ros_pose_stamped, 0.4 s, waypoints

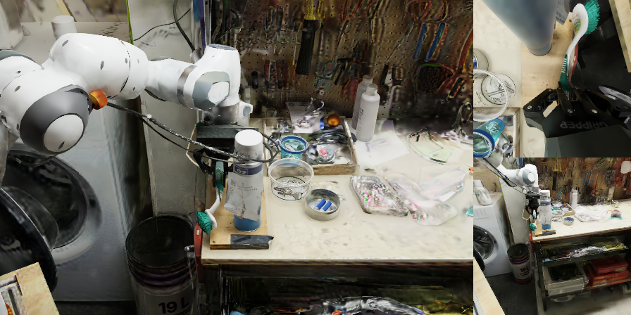R 596 115 59, -13 -16 -98, -90 44 4, 21. Camera 117 -809 913, 40 70 -60, 87 -50 0
pose: {position: {x: 0.5962, y: 0.1152, z: 0.0591}, orientation: {x: 0.527, y: -0.844, z: 0.035, w: 0.097}}
gripper: {position: 0.0208}

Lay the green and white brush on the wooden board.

pose: {position: {x: 0.6017, y: 0.1013, z: 0.0451}, orientation: {x: 0.512, y: -0.850, z: 0.063, w: 0.107}}
gripper: {position: 0.0002}
